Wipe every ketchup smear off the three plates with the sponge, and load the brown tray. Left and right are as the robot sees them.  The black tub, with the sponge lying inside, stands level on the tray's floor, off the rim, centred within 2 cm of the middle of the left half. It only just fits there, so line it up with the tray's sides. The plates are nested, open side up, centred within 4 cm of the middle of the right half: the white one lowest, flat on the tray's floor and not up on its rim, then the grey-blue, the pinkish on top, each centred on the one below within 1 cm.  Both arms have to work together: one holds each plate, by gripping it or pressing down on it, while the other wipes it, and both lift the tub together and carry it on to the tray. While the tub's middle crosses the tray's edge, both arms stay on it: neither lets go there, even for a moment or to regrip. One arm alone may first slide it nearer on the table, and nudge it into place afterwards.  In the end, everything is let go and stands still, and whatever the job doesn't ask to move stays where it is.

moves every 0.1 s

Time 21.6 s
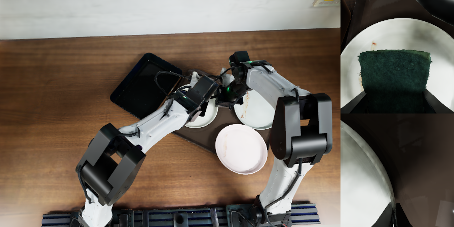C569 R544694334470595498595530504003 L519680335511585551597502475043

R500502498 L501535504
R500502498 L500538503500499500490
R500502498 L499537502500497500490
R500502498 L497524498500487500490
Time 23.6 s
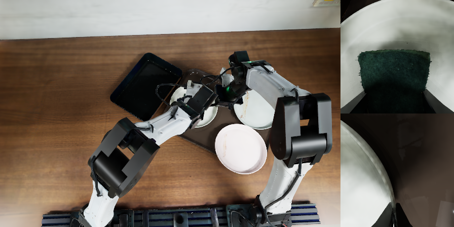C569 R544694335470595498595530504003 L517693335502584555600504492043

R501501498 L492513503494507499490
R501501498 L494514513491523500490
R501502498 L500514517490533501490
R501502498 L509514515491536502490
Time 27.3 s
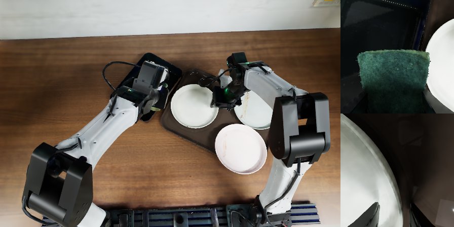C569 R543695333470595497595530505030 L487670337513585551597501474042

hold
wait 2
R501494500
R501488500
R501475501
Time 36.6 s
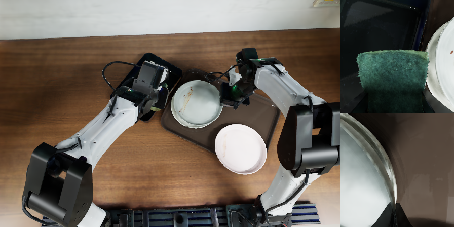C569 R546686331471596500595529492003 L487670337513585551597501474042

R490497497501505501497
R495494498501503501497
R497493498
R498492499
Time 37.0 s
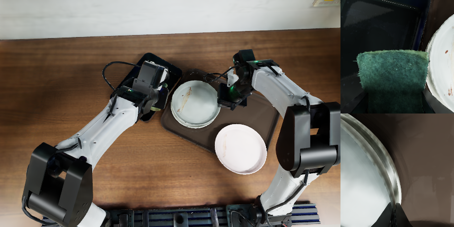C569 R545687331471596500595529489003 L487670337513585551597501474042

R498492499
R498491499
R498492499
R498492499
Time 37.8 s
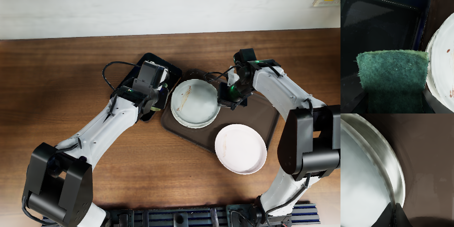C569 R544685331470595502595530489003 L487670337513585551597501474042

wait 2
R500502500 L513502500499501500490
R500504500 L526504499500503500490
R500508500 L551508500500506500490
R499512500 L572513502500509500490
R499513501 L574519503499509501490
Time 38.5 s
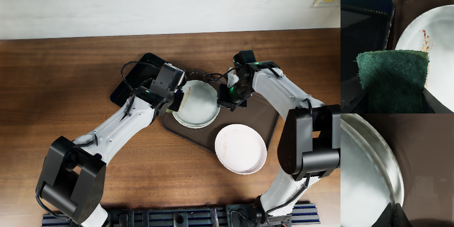C569 R544687331470595502595530489003 L503672336518585550594501465042

R499514500 L567523503499507501490
R499513500 L549527505500504501490
R500512500 L537531505
R500510500 L521538504
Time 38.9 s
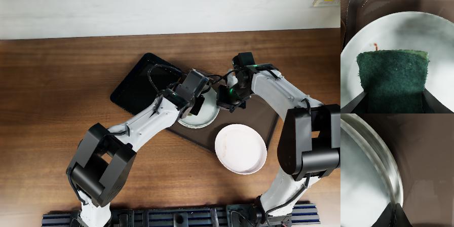C569 R544688330470595502595530489003 L518680337522585548591500459042

R500509501 L512542504
R500509501 L504542500499496502490
R500509501 L497547493497493503490
R500509500 L493542485495483504490
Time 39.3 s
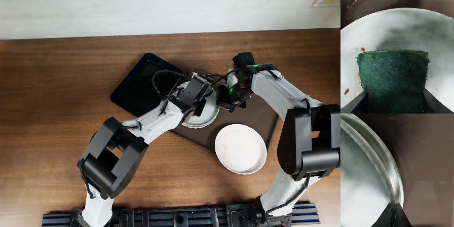C569 R544689331470595503595530490003 L520687339522583552593499463042

R500509499 L490534480495473504490
R500505500 L487528486494483505490
L483525495494496505490
L484524507493513506490
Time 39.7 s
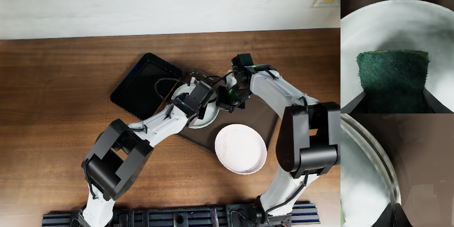C569 R544690331470595502595530489003 L520689337515584552597499474042

L487524513492525507490
L501523512492533507490
L516523507492538507490
L514523501493526505490
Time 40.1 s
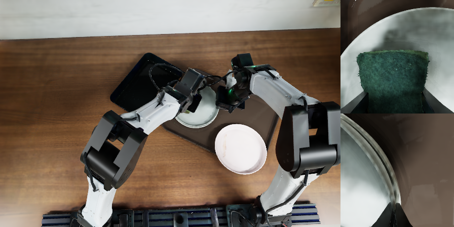C569 R544691331471596502595529487003 L517689343523587544587502451042

L506522499495512502490
L494520492497496500490
R498499499 L485519488498484499490
R498499499 L485519477498476500490
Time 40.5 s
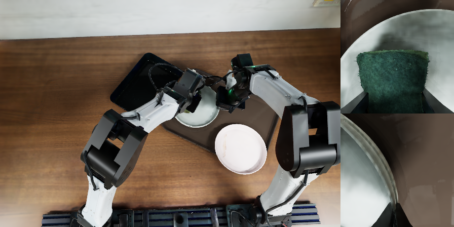C569 R544691331471596501595529489003 L517690343525585546588500452042

R498498500 L487518469498470502490
R499498501 L494519470498471503490
R500498501 L499520473498473502490
R500498501 L495519490495492502490
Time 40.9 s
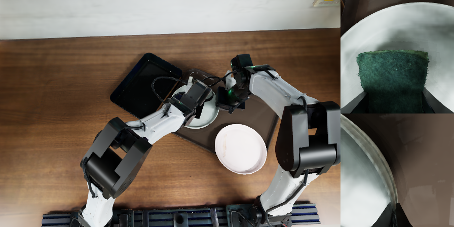C569 R544691330471596501595529491003 L517690337512583554597502475042

R500498501 L491519502493510503490
R499498501 L498519509491524504490
R499498501 L506518512491533505490
R500498501 L516520508492534506490
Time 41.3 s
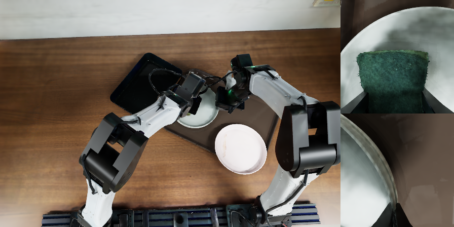C569 R544691330470595501595530488003 L516690341520586547591501459042

R500498501 L525520499493534505490
R500498501 L520520490498515501490
R500498501 L513519483501497497490
R499498501 L506510478501488497490
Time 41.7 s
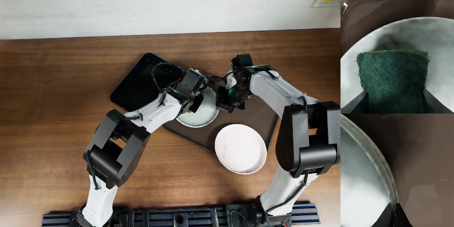C569 R544691330470595501595530487003 L520690343525584548586503449042

R499498501 L500498475498484499490
R499498501 L501480480497489499490
L500462488498492500490
R502499502 L491452497500495499490
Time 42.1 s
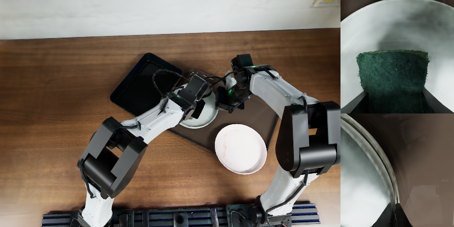C569 R543691330468595501594532490003 L518686335519587544590502457042

R503500502 L488444506504497497490
R503500502 L468452510505498497490
R503500502 L447465510504499498490
R503500502 L432482506
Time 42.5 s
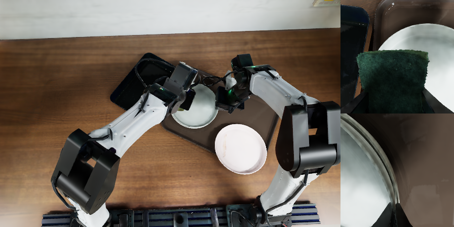C569 R543691330468595501594532490003 L509672338520584550592501462042

R503500502 L430496500499503501490
R502500502 L451500497498505501490
L469500496499507500490
L489499496499507500490
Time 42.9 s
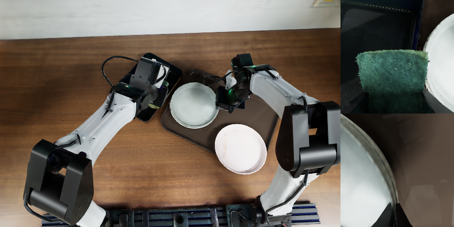C569 R544691331470595501595530489003 L487670339518585550593502464042

L500501494499507500490
L504502495499505500490
L503502496499503500490
L502502496
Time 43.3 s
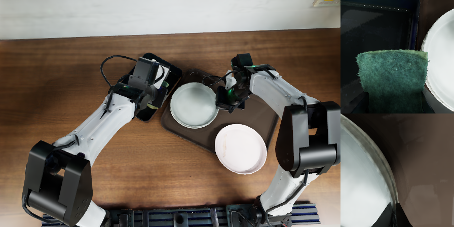C569 R544691331470595501595530489003 L487670339519585549592502461042

L502502496
L502501497
L501500498
hold
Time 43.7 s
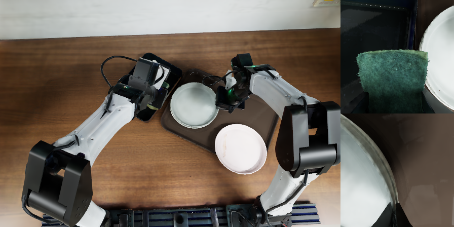C569 R544691331470595501595530489003 L487670338520585549592501460042

hold
hold
hold
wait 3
R500500500499500500529
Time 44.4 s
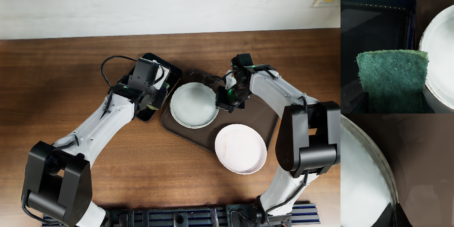C569 R544690331470595501595530489008 L487670338520585548591501460042

R500500500499500500529
R500501499499500500518
R501503496
R501503496
R501503496
R501503497
R501503497
R501495497
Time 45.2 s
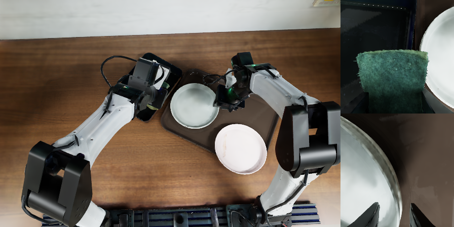C569 R544690331470595502595530489030 L487670338520585548591501460042

R501487497
R502473500501499501500
R503459505503498501500
R517458498505491502500
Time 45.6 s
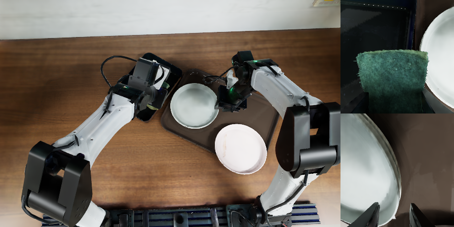C569 R545685327471595494595528488030 L487670338520585548591501460042

R530461491506483504500
R550473479506474505500
R561483473506466507500
R565489466505460507500
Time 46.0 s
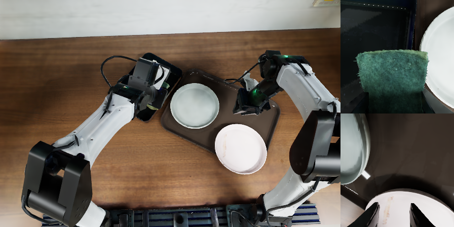C569 R562678319468594485594533505030 L487670338520585548591501460042

R565494461505457508500
R556503465506461506500
R549512469505467504500
R532516476504477503500
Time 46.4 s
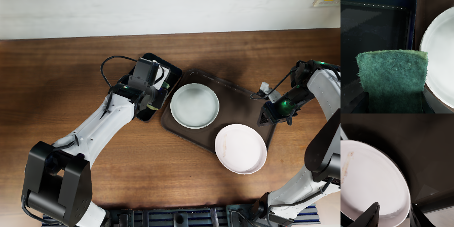C569 R580679309468592477587538533030 L487670338520585548591501460042

R521517482502485502500
R510512489502490501500
R505508494501494501500
R503505496501496501500
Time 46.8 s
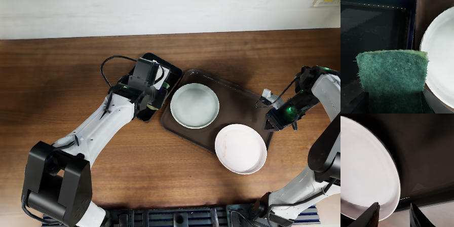C569 R583682306469592475583539541030 L487670338520585548591501460042

R503504497
R503504497
R503504497
R502504497
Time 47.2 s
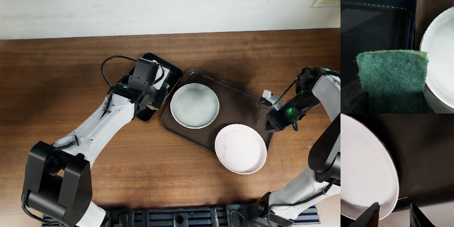C569 R584682306469592475582539542030 L487670338520585548591501460042

R501502498
hold
hold
hold
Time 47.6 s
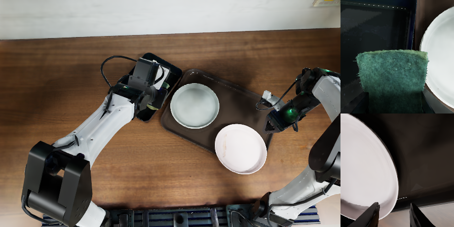C569 R584683306469592475582539543030 L487670338520585548591501460042

R499504499
R498509498
R495515496
R493519495
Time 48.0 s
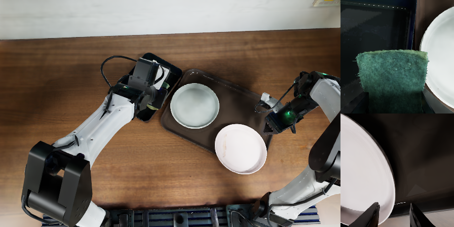C569 R584687305470592476582538543030 L487670338520585548591501460042

R491520494
R490519494
R492515495497501501500
R492511496497501501500
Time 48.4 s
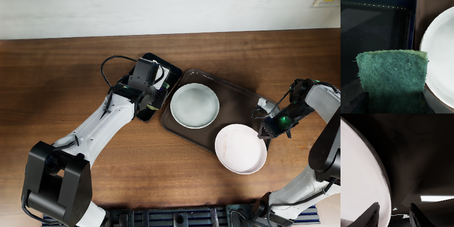C569 R583692303470592477582538544030 L487670338520585548591501460042

R493507498
R493504499
R494503500
R494502501
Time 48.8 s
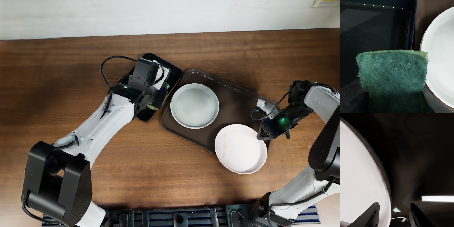C569 R583693303469592476582538543030 L487670338520585548591501460042

R494502501
R494502501
R495501501
R497501501
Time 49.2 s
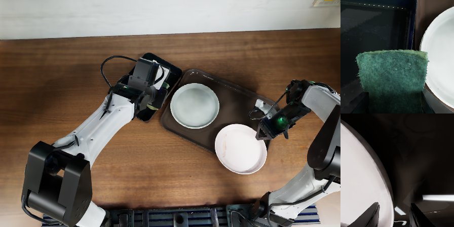C569 R582693303470592475582539543030 L487670338520585548591501460042

R498500501
hold
hold
hold
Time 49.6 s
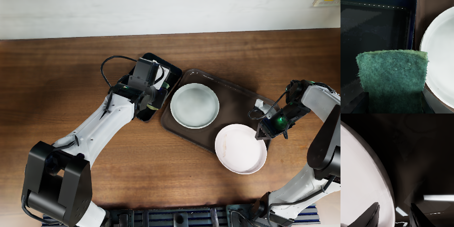C569 R581693303469592475582539542030 L487670338520585548591501460042

hold
hold
R500500501500500500469
R501500500500500500469
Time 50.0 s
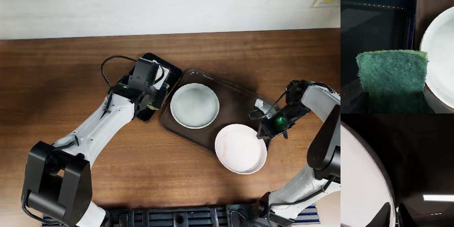C569 R581693303469592475582539542006 L487670338520585548591501460042

R501500501500500500490
hold
hold
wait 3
R501491502
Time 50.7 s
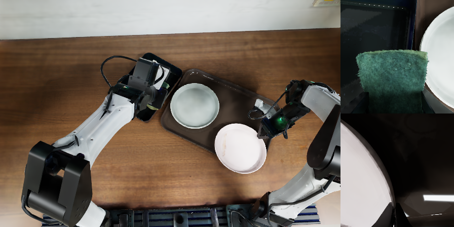C569 R581693303469592475582539542003 L487670338520585548591501460042

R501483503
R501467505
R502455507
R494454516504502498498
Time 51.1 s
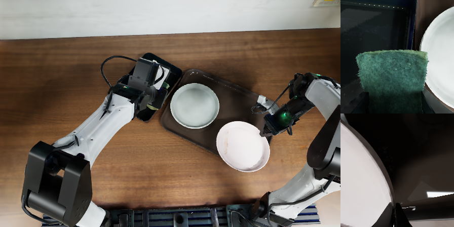C569 R581686304468590471581542540002 L487670338520585548591501460042

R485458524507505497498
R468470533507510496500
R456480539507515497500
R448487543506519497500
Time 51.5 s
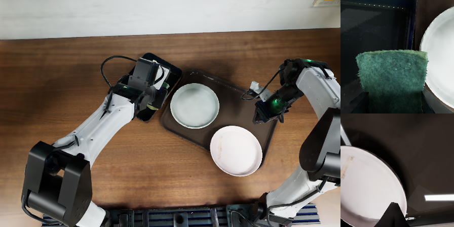C569 R573680312470592477584537539000 L487670338520585548591501460042

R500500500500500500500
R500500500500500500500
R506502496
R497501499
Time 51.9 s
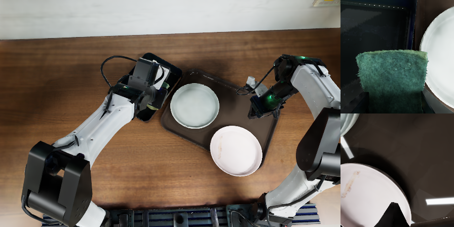C569 R569679317469593481586536537000 L487670338520585548591501460042

R498500498
hold
hold
R504500493499500500514
R508500488498501500508
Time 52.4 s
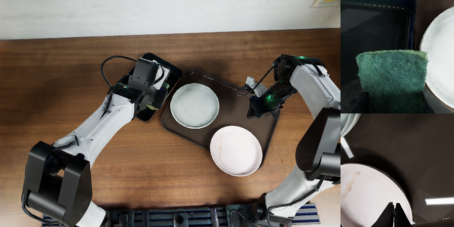C569 R569679316469593481586536537006 L487670338520585548591501460042

R518500475497502500517
R527499466496502501512
R532497465498502500516
R530496467500500500510
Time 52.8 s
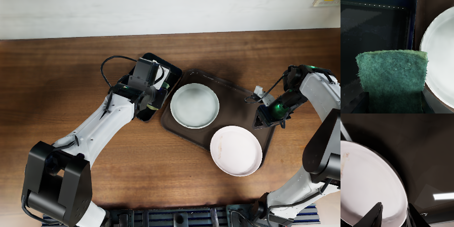C569 R576682307467591476587540530027 L487670338520585548591501460042

R521498474501498499505
R516501480502497499500
R509499489503497499500
R507496494504498499500
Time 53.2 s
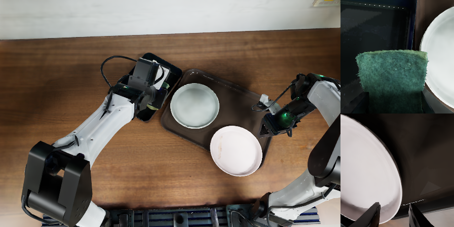C569 R579684301466590474586541530029 L487670338520585548591501460042

R505493497504498498500
R505493497503499498500
R504493497503499498500
R504493497503499498500
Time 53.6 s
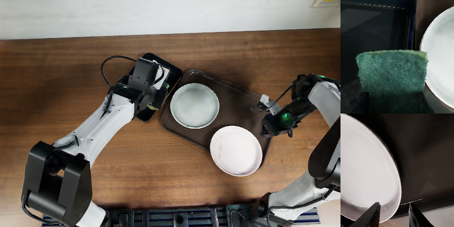C569 R580683301467591475586540531029 L487670338520585548591501460042

R504494498
R503497499
hold
hold
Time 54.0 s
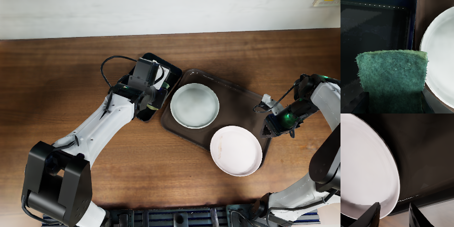C569 R581682301468592477586539533029 L487670338520585548591501460042

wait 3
R499504499
R498509498
R496516497499501501500
R494520496
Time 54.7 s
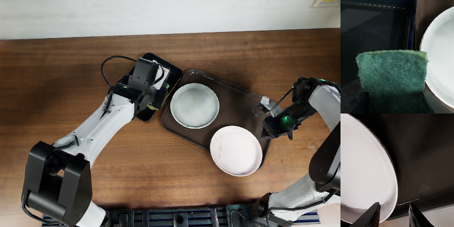C569 R581685300468592478586538533029 L487670338520585548591501460042

R492522495
R489523493497501502500
R490519494497501502500
R491515495496502502500
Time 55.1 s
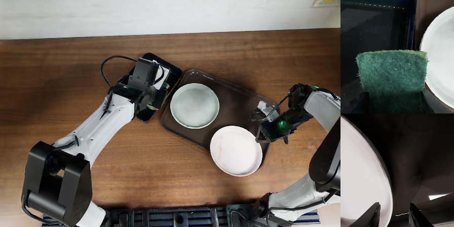C569 R580691299469593479587537534029 L487670338520585548591501460042

R491511497496502502500
R492509498496501502500
R492508498496501502500
R493507499496501502500
R493507499496501502500
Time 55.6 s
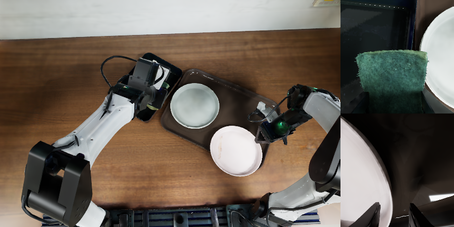C569 R580691299469592479587537533029 L487670338520585548591501460042

R493507499496501502500
R494505499498501502500
R496502501
R498501501
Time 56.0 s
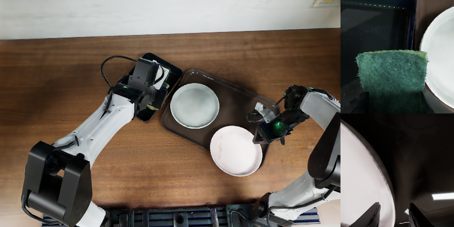C569 R578693298467592477587539531029 L487670338520585548591501460042

hold
hold
hold
hold
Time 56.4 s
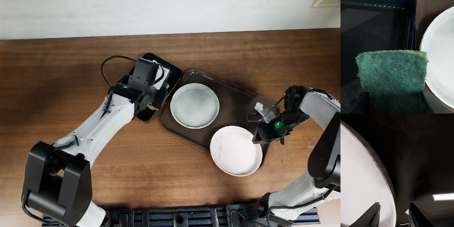C569 R578693298467591477586539531029 L487670338520585548591501460042

R500500499500500500470
R500500499499500500470
R500500499499500500491
hold
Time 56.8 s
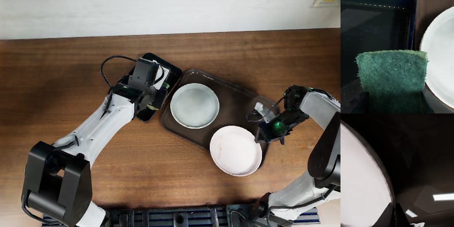C569 R578693298467591477586540531003 L487670338520585548591501460042

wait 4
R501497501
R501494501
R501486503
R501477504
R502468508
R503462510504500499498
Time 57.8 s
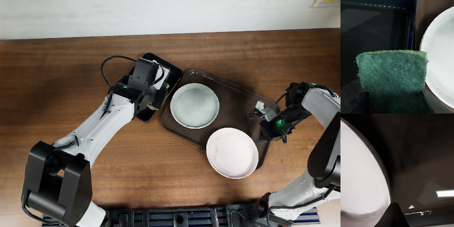C569 R577688298465590472586542529000 L487670338520585548591501460042

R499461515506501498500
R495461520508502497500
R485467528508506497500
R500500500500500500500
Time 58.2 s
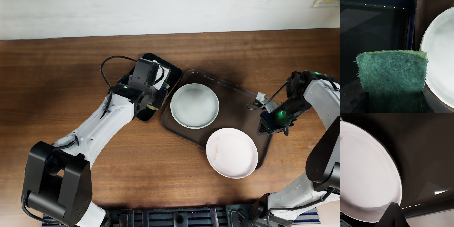C569 R575681302467591475587540530000 L487670338520585548591501460042

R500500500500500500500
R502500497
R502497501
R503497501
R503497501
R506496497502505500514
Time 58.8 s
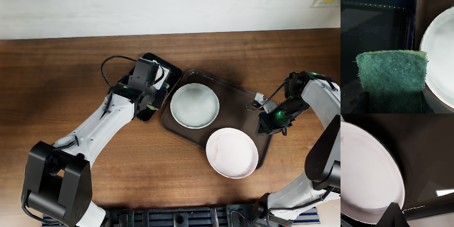C569 R575682302466590473587541529002 L487670338520585548591501460042

R508495492502512500509
R512495483502521501519
R514491478503529502513
R514493479503524501508
